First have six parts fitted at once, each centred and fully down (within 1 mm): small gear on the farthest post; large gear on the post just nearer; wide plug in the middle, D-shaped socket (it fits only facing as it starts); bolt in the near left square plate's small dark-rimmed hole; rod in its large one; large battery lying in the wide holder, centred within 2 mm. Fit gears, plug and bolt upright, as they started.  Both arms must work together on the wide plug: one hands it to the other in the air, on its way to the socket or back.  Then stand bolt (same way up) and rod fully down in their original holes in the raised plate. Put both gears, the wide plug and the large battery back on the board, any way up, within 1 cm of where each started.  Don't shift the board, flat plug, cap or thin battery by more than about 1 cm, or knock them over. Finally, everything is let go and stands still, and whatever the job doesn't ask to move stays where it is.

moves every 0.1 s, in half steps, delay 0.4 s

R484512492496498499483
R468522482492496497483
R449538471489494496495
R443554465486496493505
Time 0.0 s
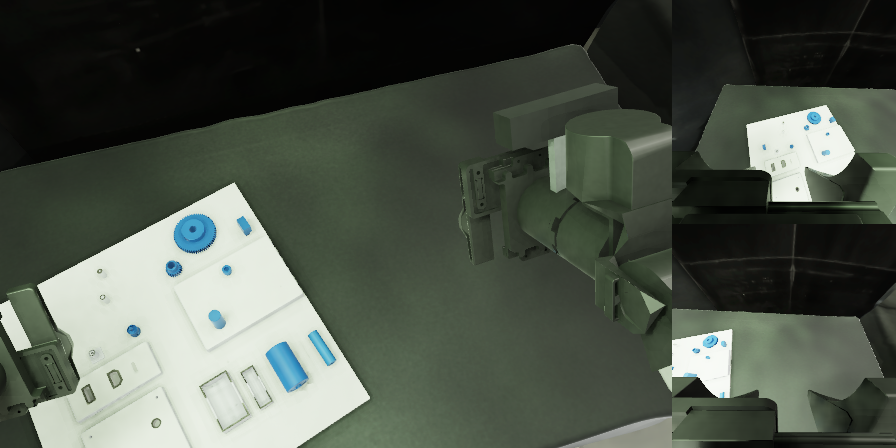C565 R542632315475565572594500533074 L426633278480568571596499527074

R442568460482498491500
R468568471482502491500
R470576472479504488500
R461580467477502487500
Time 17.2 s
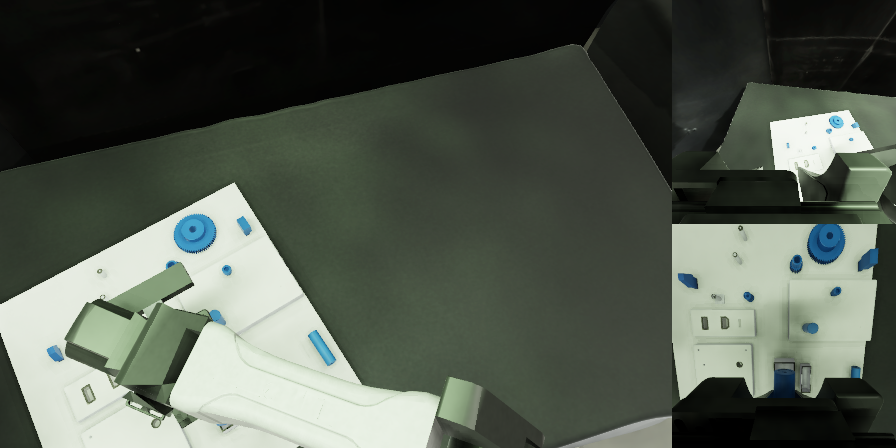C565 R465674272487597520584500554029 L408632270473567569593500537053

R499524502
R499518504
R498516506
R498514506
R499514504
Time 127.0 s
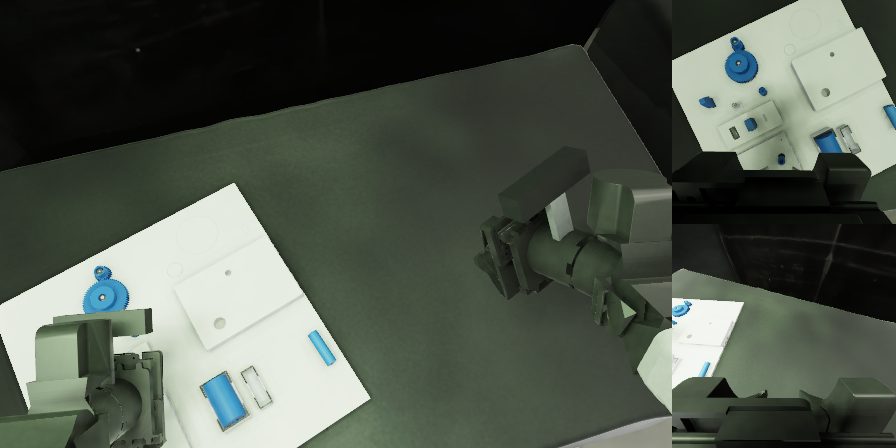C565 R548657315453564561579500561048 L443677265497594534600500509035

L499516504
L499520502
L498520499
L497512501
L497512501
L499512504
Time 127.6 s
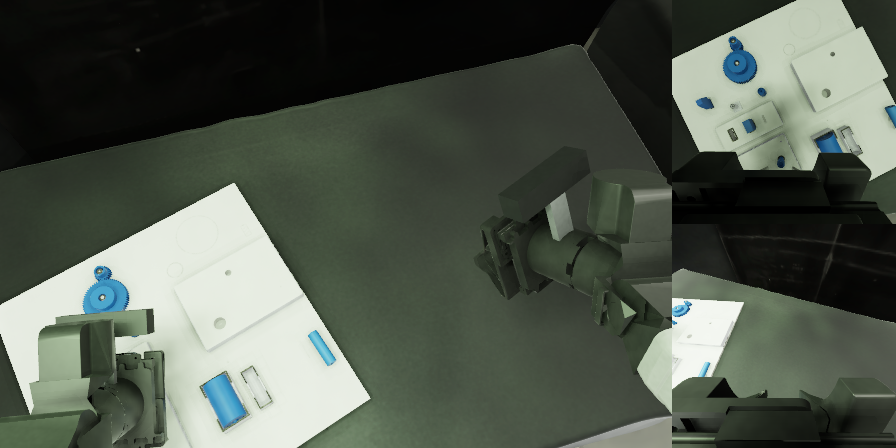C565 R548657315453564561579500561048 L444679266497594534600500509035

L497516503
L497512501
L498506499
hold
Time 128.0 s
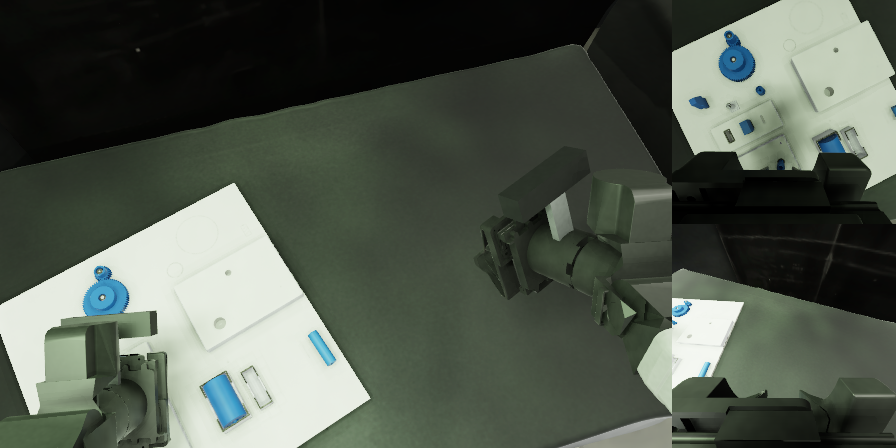C565 R548657315453564561579500561048 L444681266497594534600500509035

hold
hold
L497500501500498500465
L497500501500498500465
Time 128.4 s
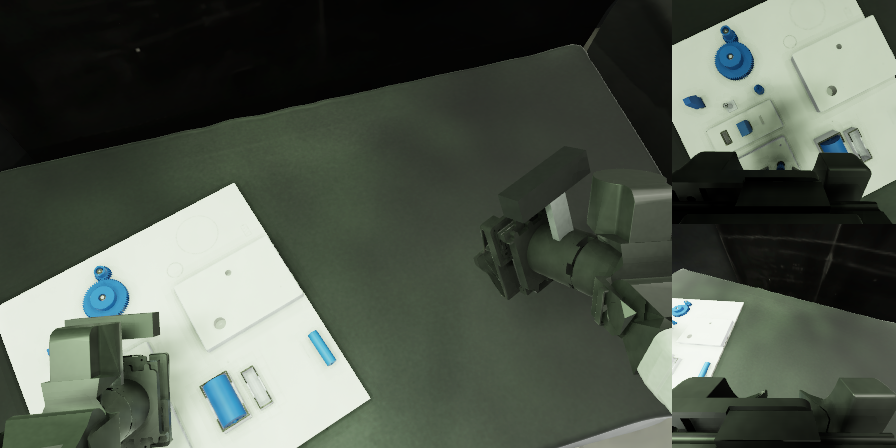C565 R548657315453564561579500561048 L444683266498594533600500509035

L497500501500498500480
L497500501500498500491
L497500501500498500491
L497500501500498500491
L500494500502500501491
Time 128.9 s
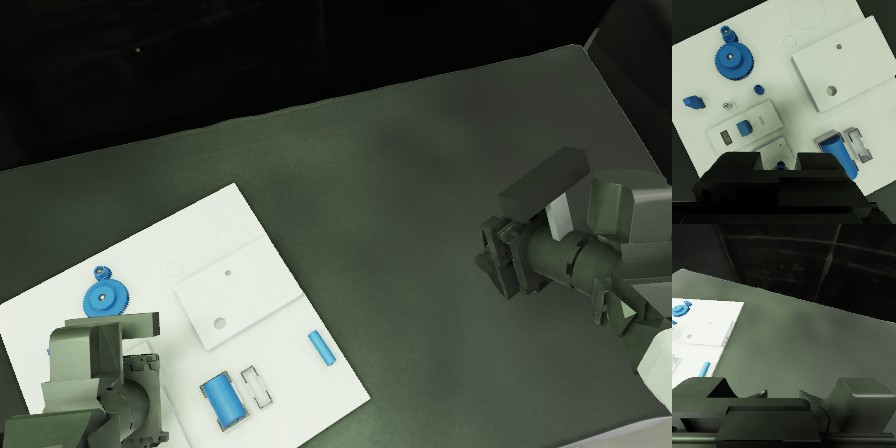C565 R548657315453564561579500561048 L444683266498594533600500509010

L502488501
L500480500506500500491
L500474500508500501491
L499464502513500500491
L499456502515500501491
L501450503516500502491
L501446503518500502491
L500444500518500502491
L500444500518500502491
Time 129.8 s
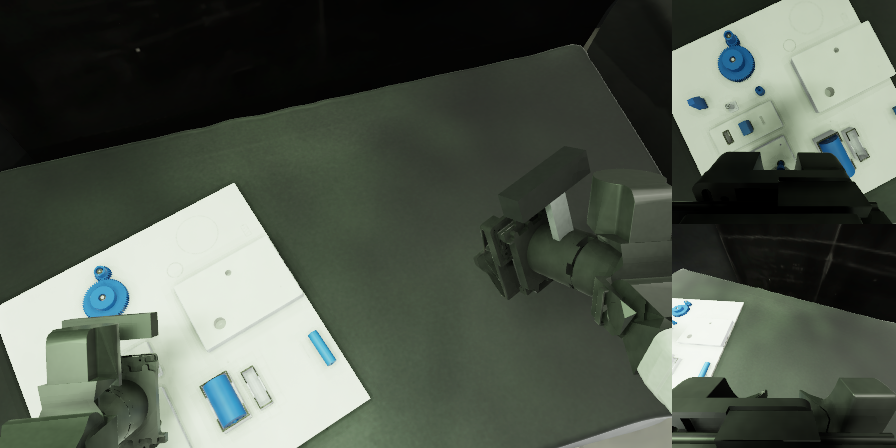C565 R548657315453564561579500561048 L444681266497593535600500509010

L510448525516502502491
L520448552515506501491
L520454552513506500491
L520462569513506500491
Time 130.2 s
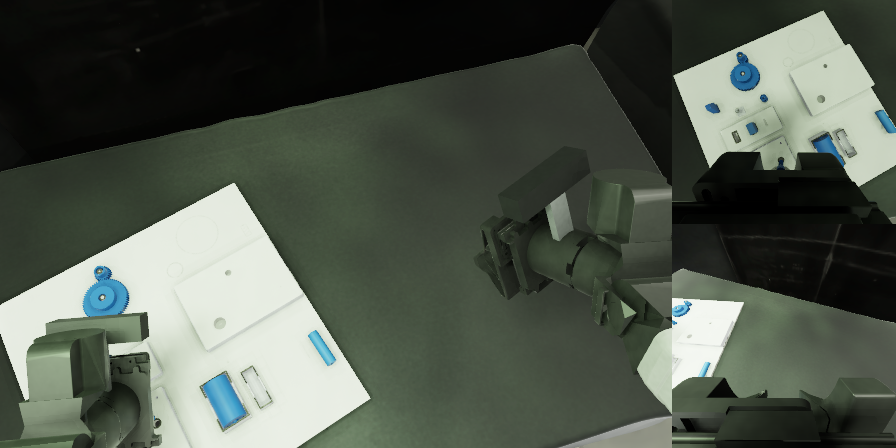C565 R548657315453564561579500561048 L444673267497590544600500509010

L526474577513506500491
L533478592515508501491
L526474575513506500491
L524472576515504501491
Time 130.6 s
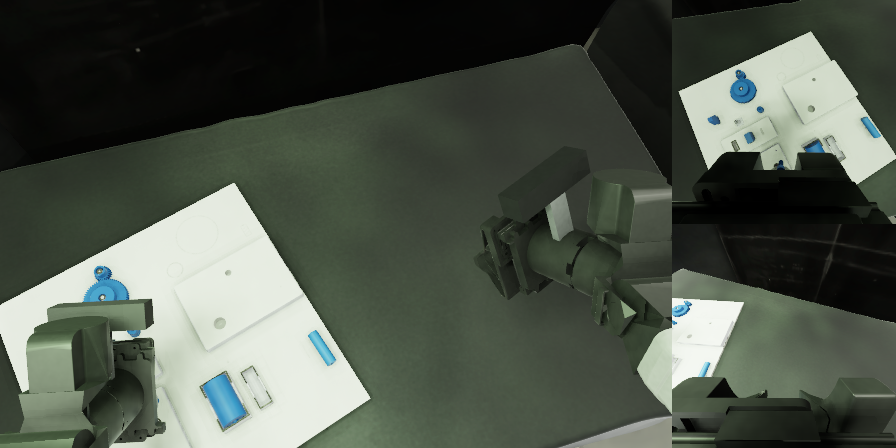C565 R548657315453564561579500561048 L446670272498588548600499505010

L527470586517504500491
L533472599517506500491
L526474577513506500491
L526474577513506500491
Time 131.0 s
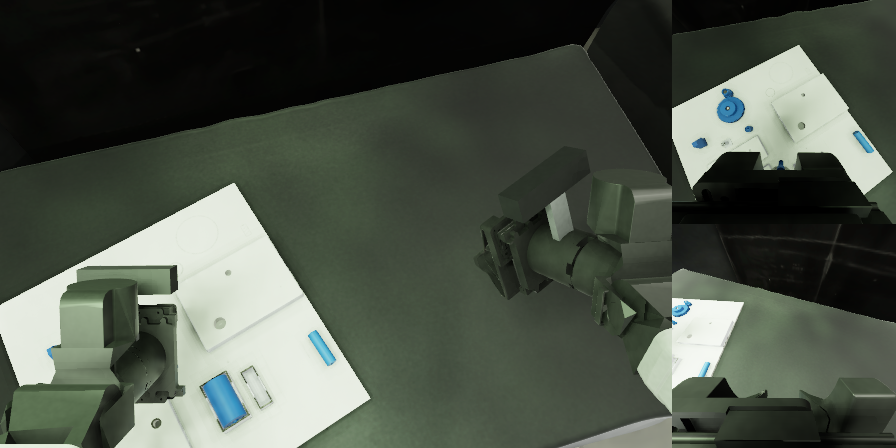C565 R548657315453564561579500561048 L450671282501587550600499501010

L527474584515506501491
L535472599517508500491
L527474578515506501491
L525484566513506500491
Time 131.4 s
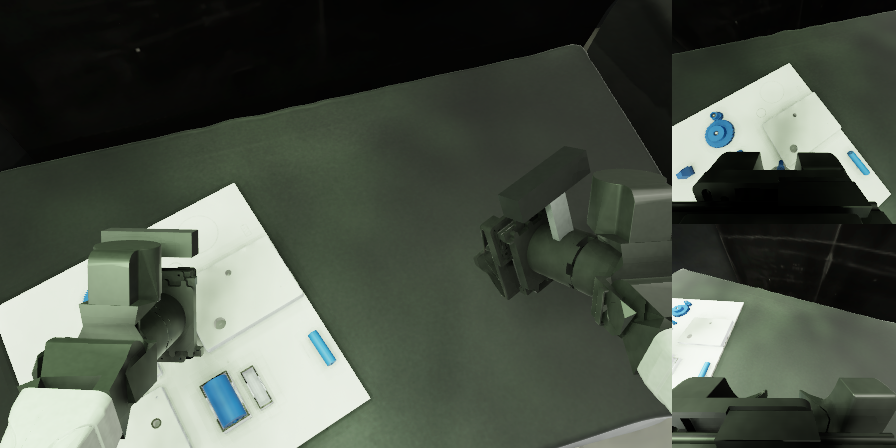C565 R548657315453564561579500561048 L454671294503584554600499497010

L523492561513506500491
L523496561510506501491
L520496550508506501491
L517490547510506501491
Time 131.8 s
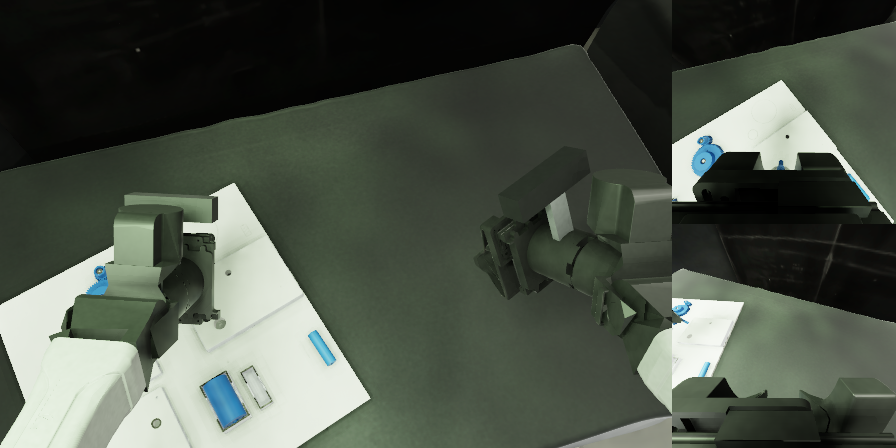C565 R548657315453564561579500561048 L458671306505582557600499494010

L514484539510506501491
L512486532510504501491
L512490526508504501491
L512494521506504500491
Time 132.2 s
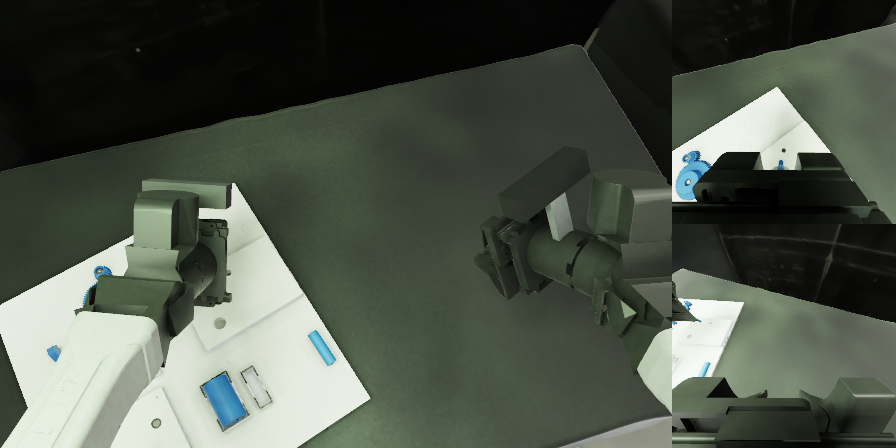C565 R548657315453564561579500561048 L460674312506581558600499492010

L509500516504504501491
L509502516504504501491
L510502514504504501491
L509498510
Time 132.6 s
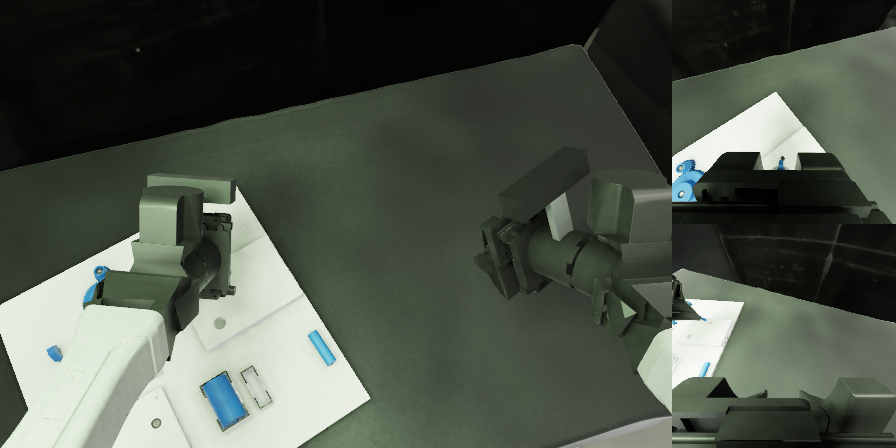C565 R548657315453564561579500561048 L461675315506579560600499491010

L508496507
L508496507
L509496505
L509496505
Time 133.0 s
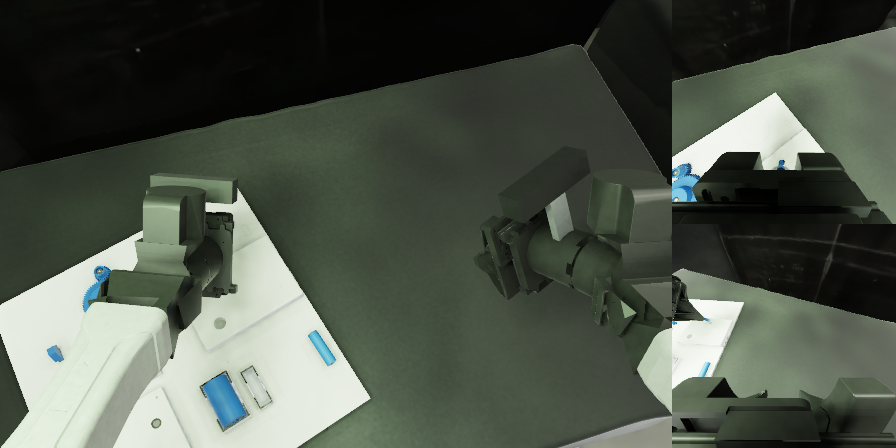C565 R548657315453564561579500561048 L461677316506579561600499491010

L509496505
L507496505
L502494505
L500494506
L500494506
L500492506
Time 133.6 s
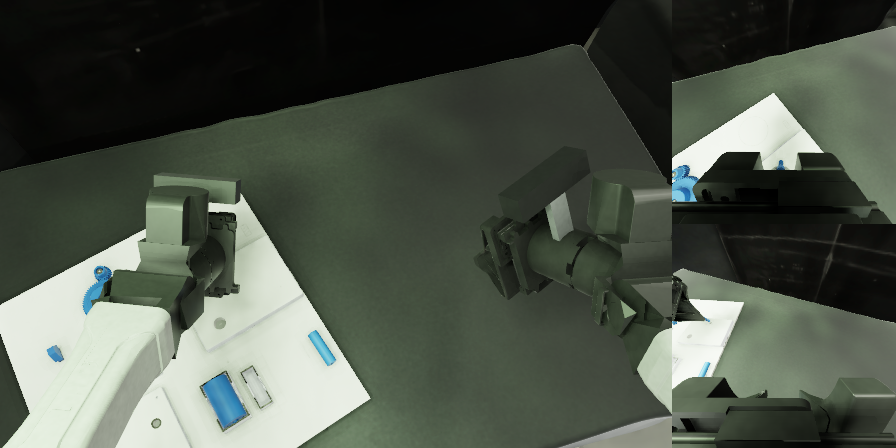C565 R548657315453564561579500561048 L462677316507579561599499490010

L500492506
L500492506
L501494504
hold
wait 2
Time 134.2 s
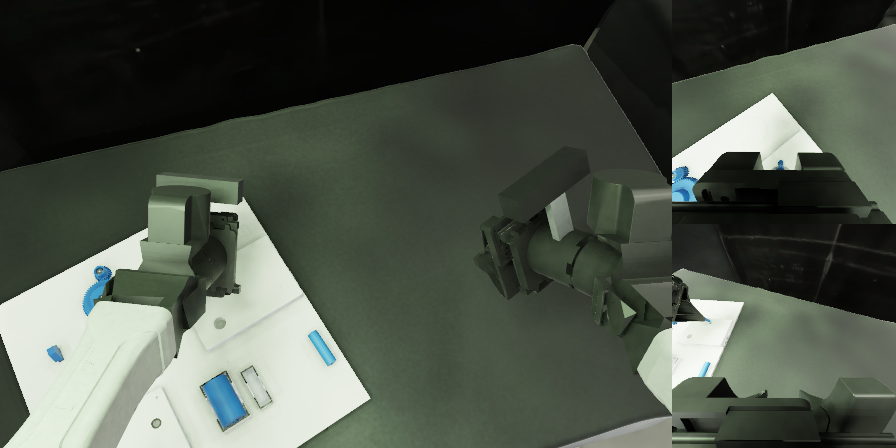C565 R548657315453564561579500561048 L462677316507579561599500489010

L498502499
L497506497497498501491
L498510495
L498512495
L496516494495498502491
L496518492493498502491
L498520493493500502491
L498518493
L496512492
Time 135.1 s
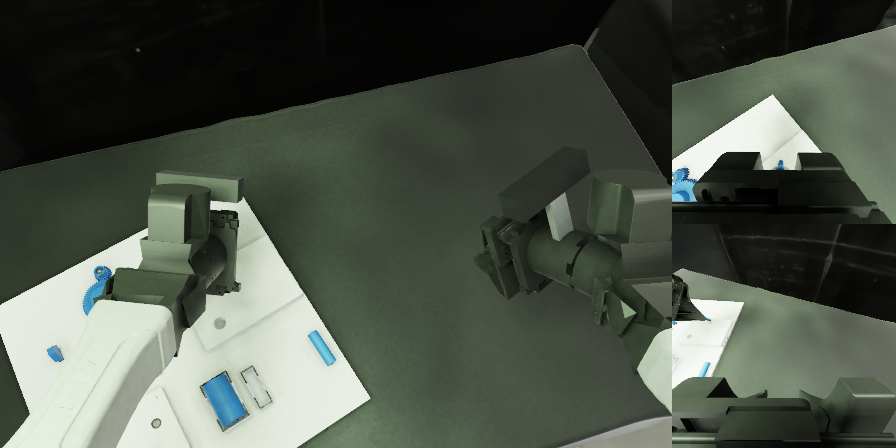C565 R548657315453564561579500561048 L462677317507579561599500489010

L497508490495498502491
L497508490
L497508490
L497508490
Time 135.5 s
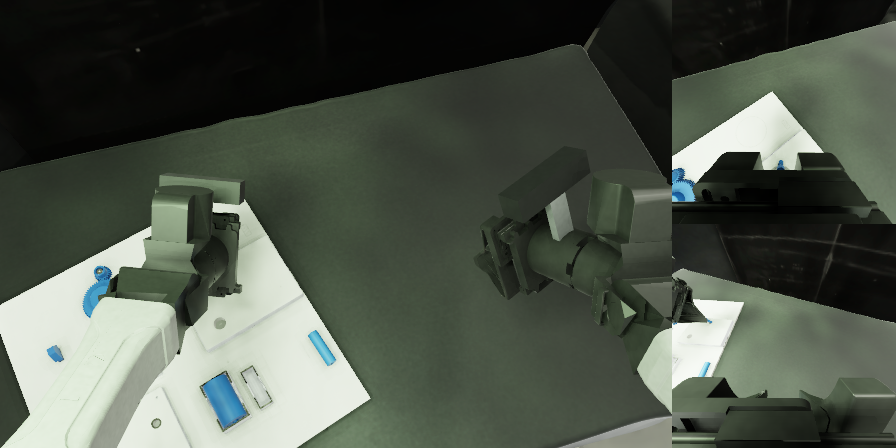C565 R548657315453564561579500561048 L462679317507580560599500489010

L497508490
L497508490
L497508490
L497508490
L498508493
L498506493
L498506495
L498506495
L499506496
L499506496
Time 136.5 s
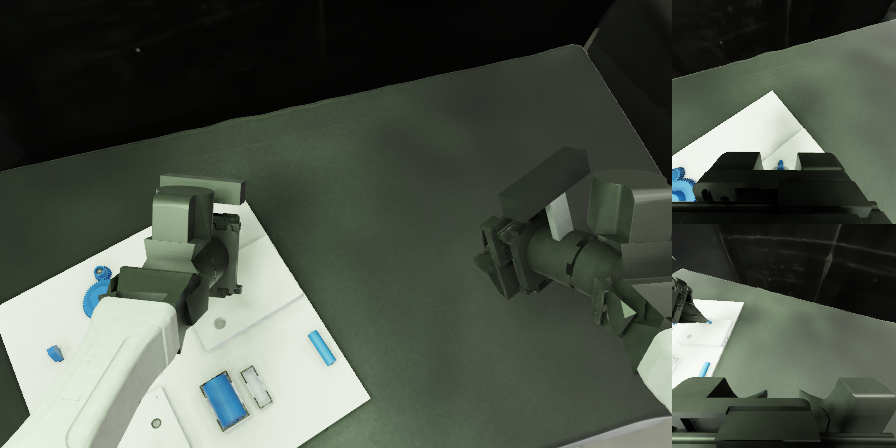C565 R548657315453564561579500561048 L462679316506580559599500490010

L499506496
L499506496
L499506496
L499504497
L499504497
L501504498
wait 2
L500504500496500499491
L499508502493500502491
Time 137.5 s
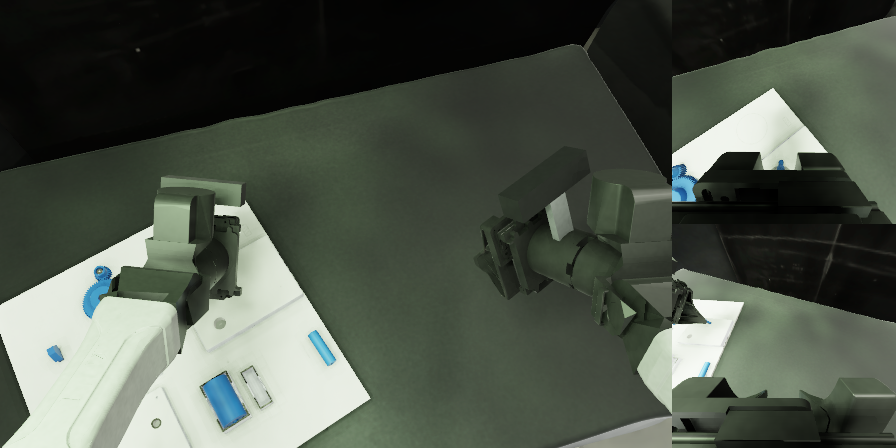C565 R548657315453564561579500561048 L462679316505581558599501490010

L500508506482500502491
L499508508472500501491
L499508510468500501491
L500510511470500502491
L500510511477500500491
L500508511481500500491
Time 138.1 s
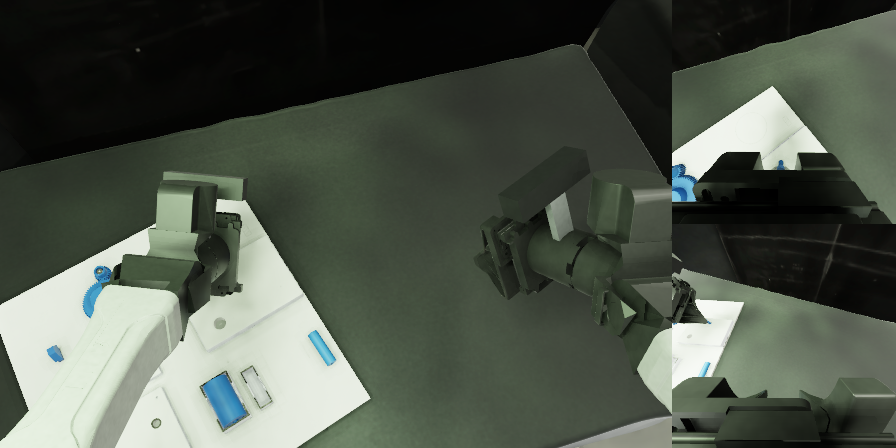C565 R548657315453564561579500561048 L462680316505585553600501490010

L499506508488500498491
L499500508494500498491
L498500506
L498500506
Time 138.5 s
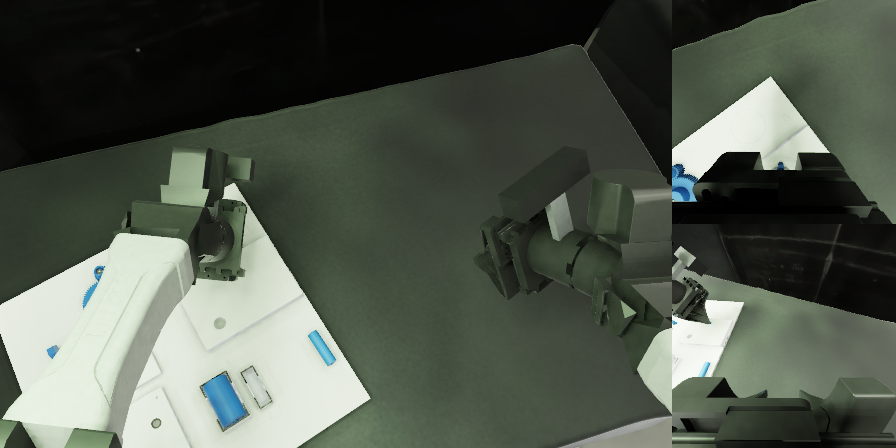C565 R548657315453564561579500561048 L462682316503594535599501490010

L498500506
L498500506
L498500506
L498500506
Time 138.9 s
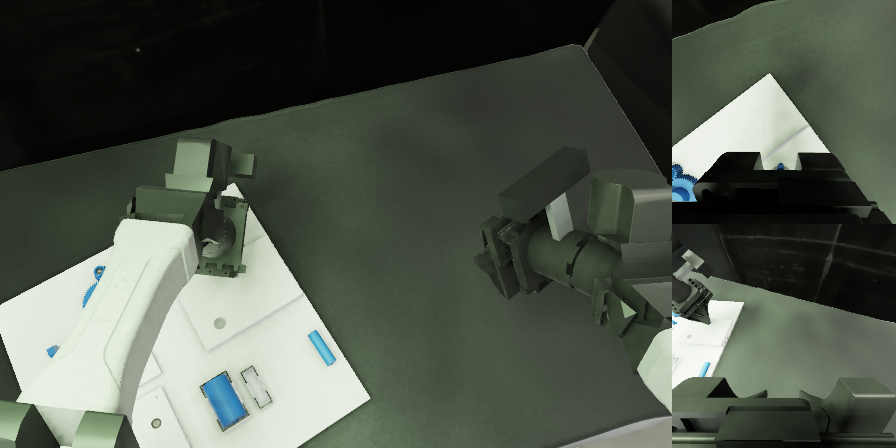C565 R548657315453564561579500561048 L462682316502595532599501490010

L501500504
L502500505
L503500503
hold
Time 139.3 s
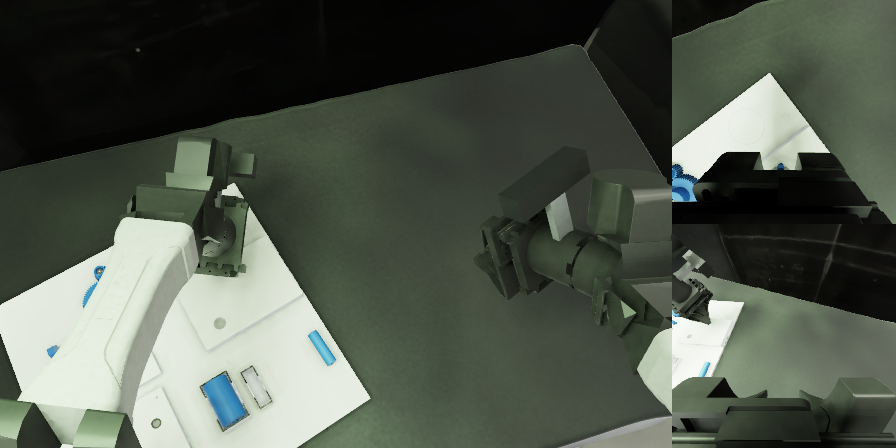C565 R548657315453564561579500561048 L462682316502595531599501490010

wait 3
L501494503
L501488503
L503488503501500498514
L503488503503500499514
L501488503503500499513
L499486502
L497482503
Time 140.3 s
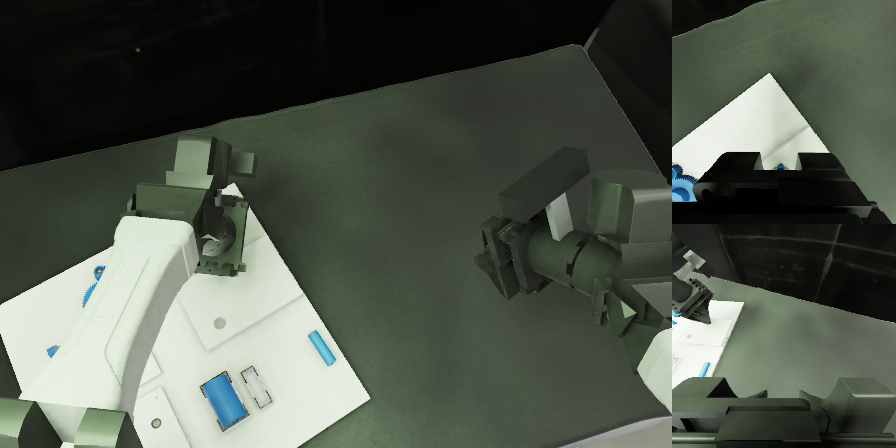C565 R548657315453564561579500561048 L462682317503595531599500490010

L495482502
L494484504
L494474504508500503500
L494466504509498503500
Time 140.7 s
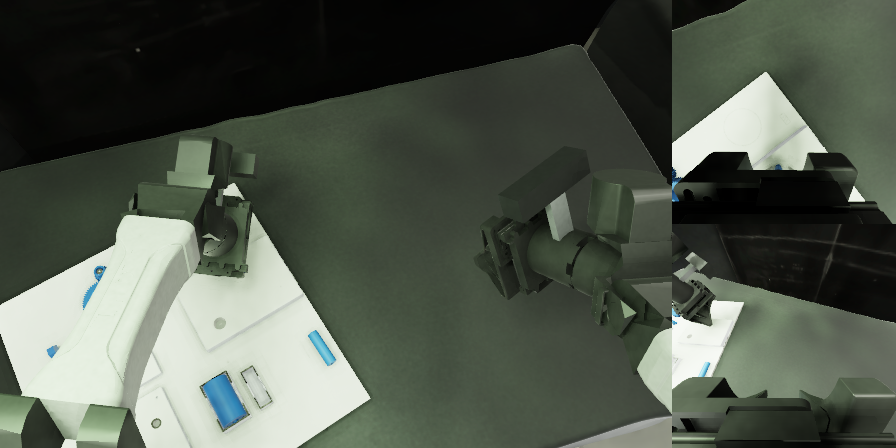C565 R548657315453564561579500561048 L463683316505595530599499489023

L494448506514498503500
L495426509518498502500
L494406511523498502500
L496394511527498501500
L486408480521496501500
L476426449512492502500
L477454445503492503500
L472478437501490503516
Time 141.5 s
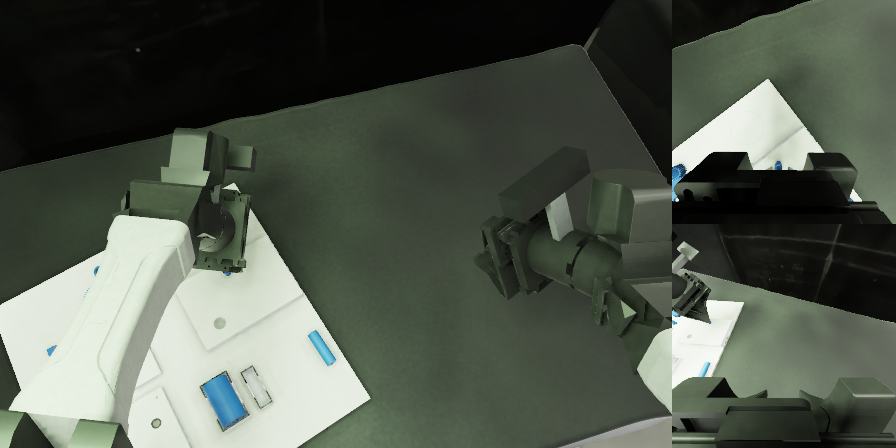C565 R548657315453564561579500561048 L463677318505594535599499489023

L464494423497488503516
L459496407497488503506
L465486432501488504500
L467482433503488503500
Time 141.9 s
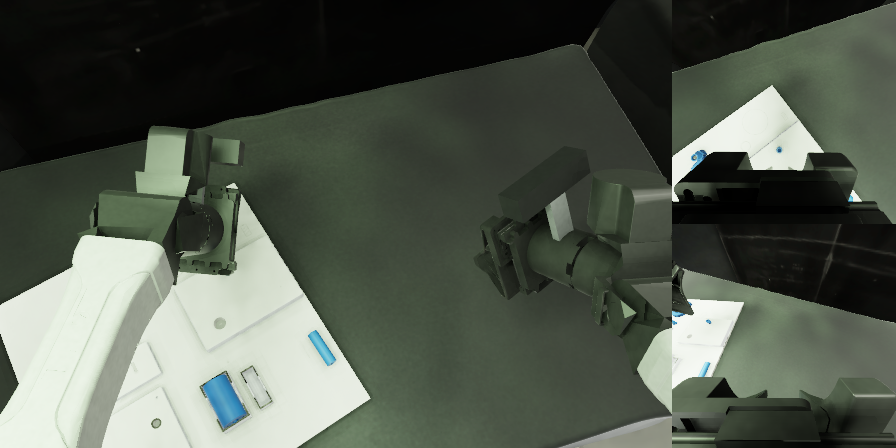C565 R548657315453564561579500561048 L462667312506591541600498491033

L467486425501488503500
L461494407499488504500
L467492431501490504500
L469492432501490504500
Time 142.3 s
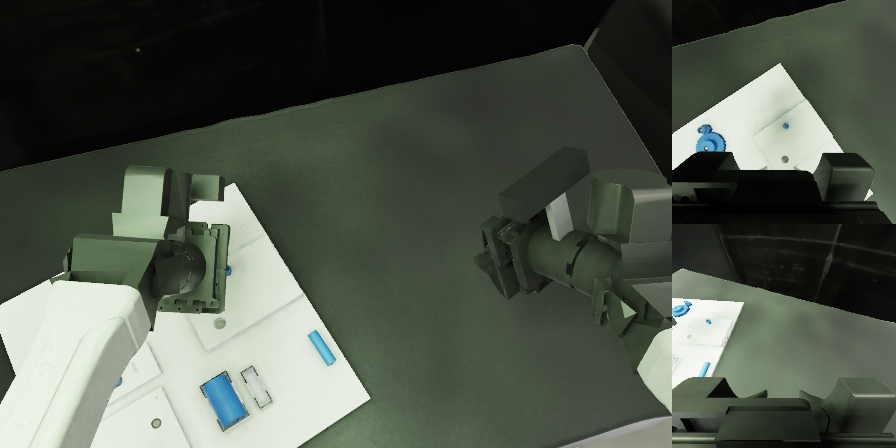C565 R548657315453564561579500561048 L458668301504592538600498494039

L467496425499488504500
L463498408499486504500
L468496429501488504500
L471498428499490504500
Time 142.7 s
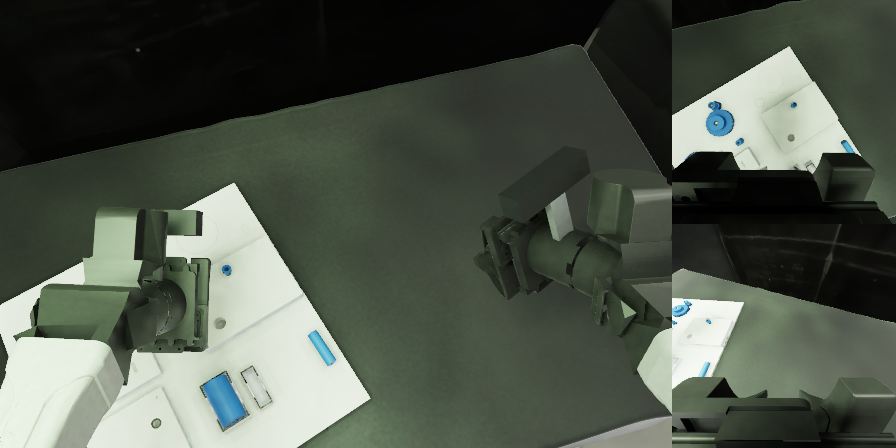C565 R548657315453564561579500561048 L454667289502593537600498499039

L469502421497490503500
L464506404495488502500
L473504422497490503500
L476506430497492503500
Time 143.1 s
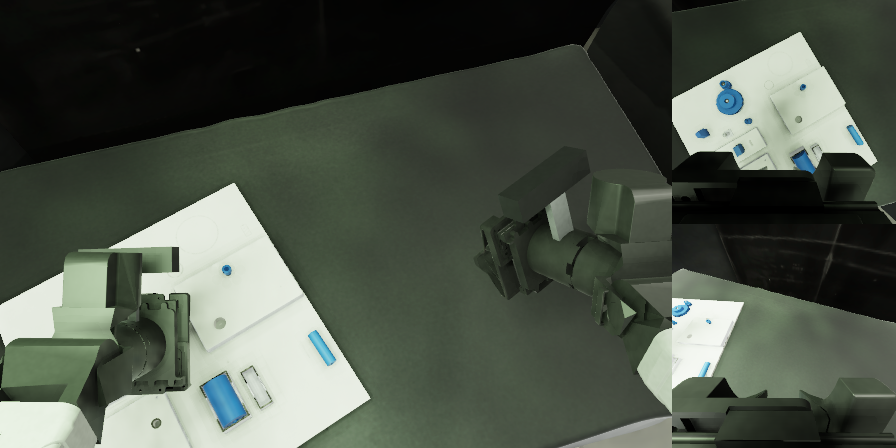C565 R548657315453564561579500561048 L451666279501593537600498503039

L479512433495494502500
L478516431495494502500
L481514440495496502500
L485512448
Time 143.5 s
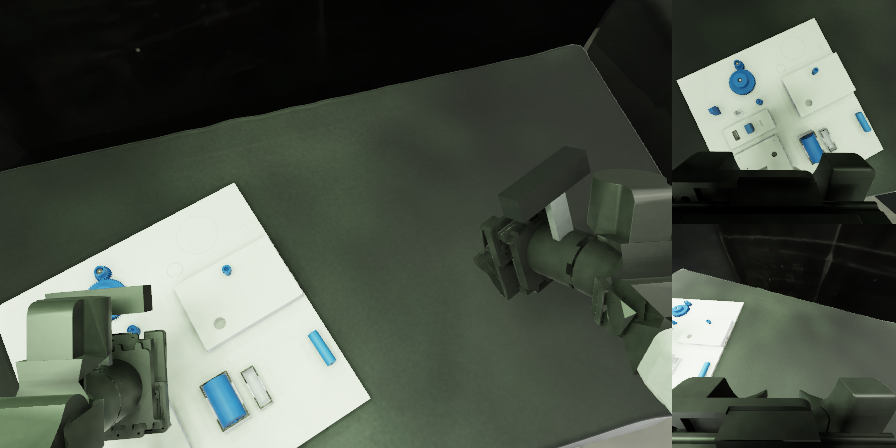C565 R548657315453564561579500561048 L447666268499593536600498509039

L488512457
L491516461
L491520465
L492522468495500502500
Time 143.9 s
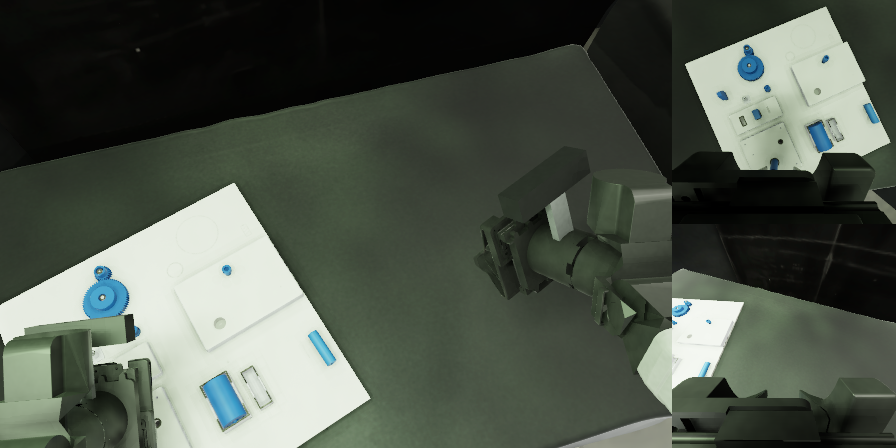C565 R548657315453564561579500561048 L444667261497593535599498513039

L494522470
L492520474
L492518476
L493512483
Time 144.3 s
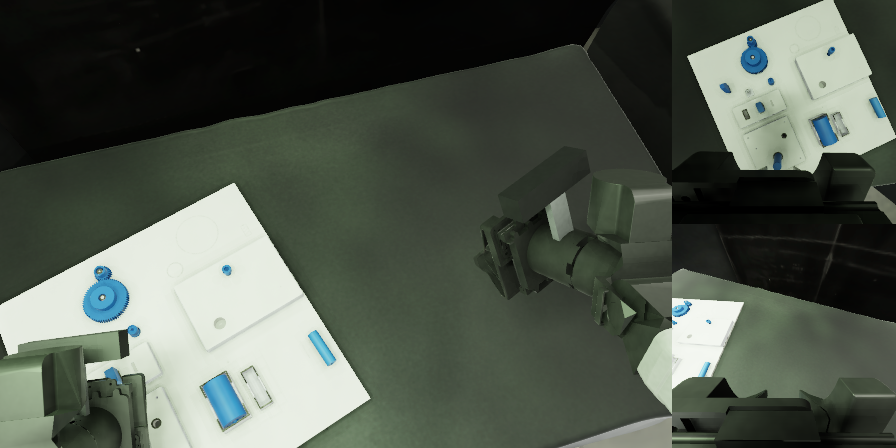C565 R548657315453564561579500561048 L443668257497594534599499513039

L495508483
L497508486
L497508486
L497508486
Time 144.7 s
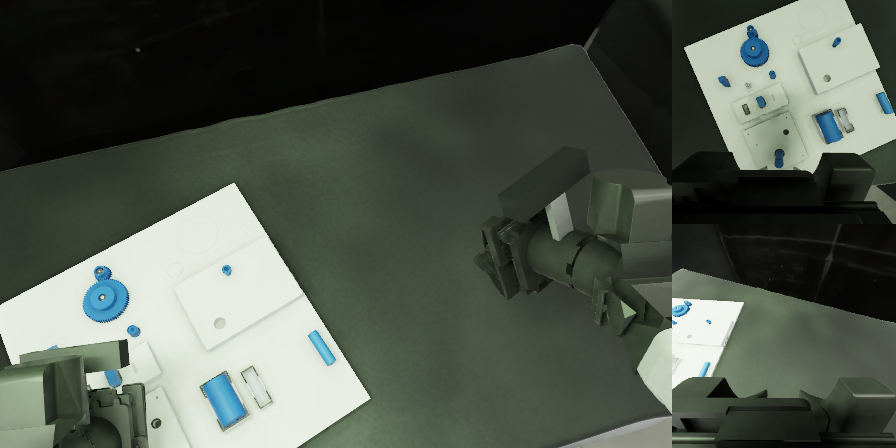C565 R548657315453564561579500561048 L443670255496594533599499514039

L495504490
L496502494
L499502497
hold
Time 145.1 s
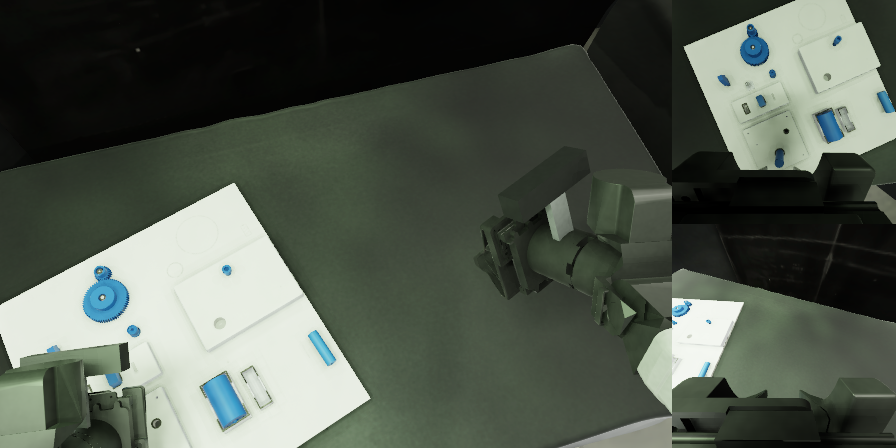C565 R548657315453564561579500561048 L443671254496594533599499514039

hold
hold
hold
L499516502
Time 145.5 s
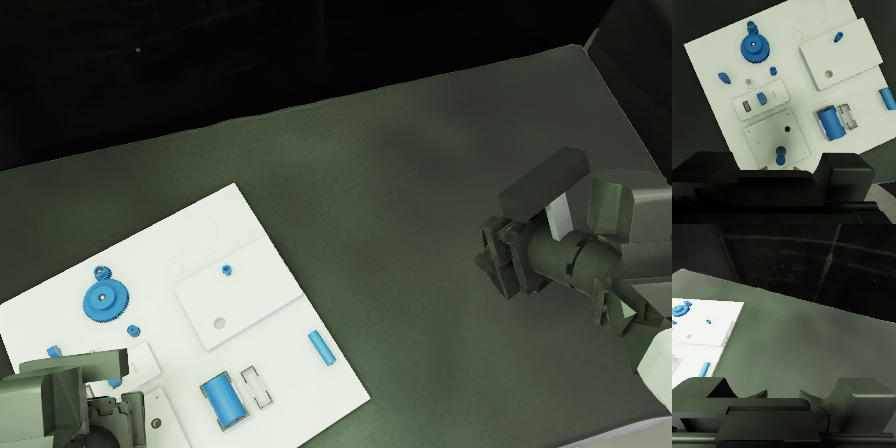C565 R548657315453564561579500561048 L442671253496594533599500513039

L501530503
L501528498
L501528496
L501528498
L501532498
L502532494494500498500
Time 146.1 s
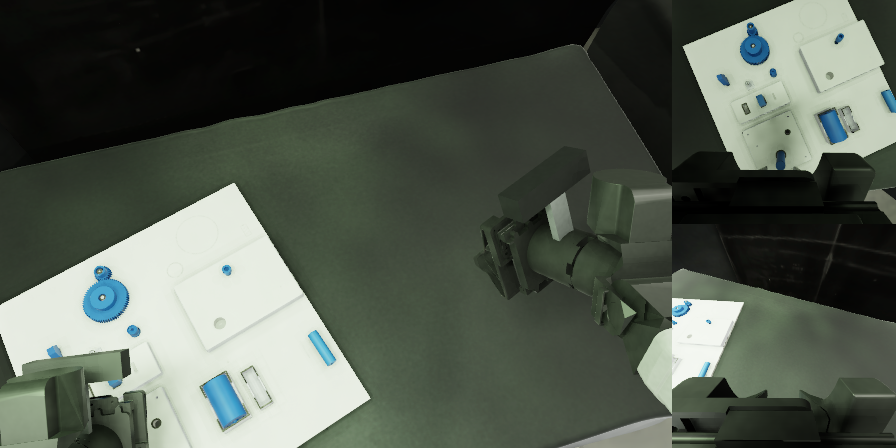C565 R548657315453564561579500561048 L442674254496594535599500513039

L501526496494500498500
L501522496494500498500
L501524498494500498500
L501526498494500500500
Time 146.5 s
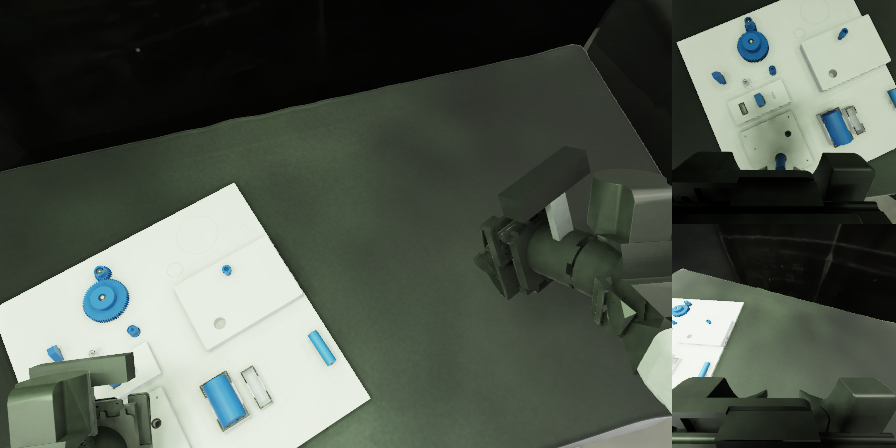C565 R548657315453564561579500561048 L442677254496593536599500513039

L501522496494500500500
L502516494494500500500
L501510496
L501508496
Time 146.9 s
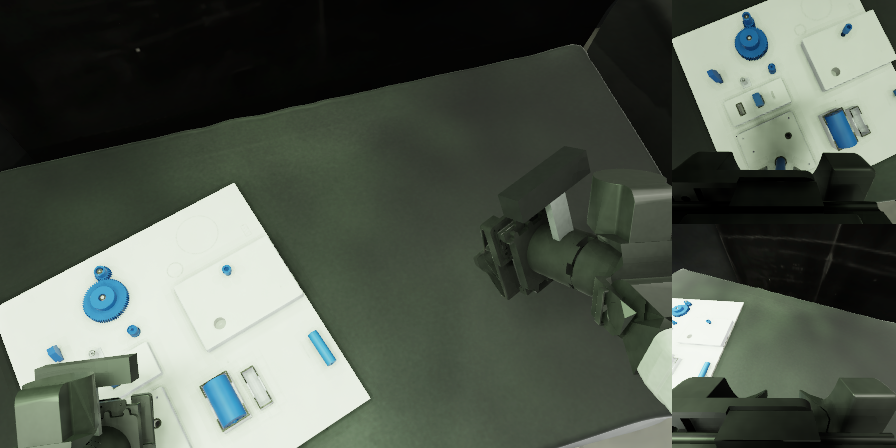C565 R548657315453564561579500561048 L442679255496593536599500513039

L501508496
L501508496
L501508498
L501504498
hold
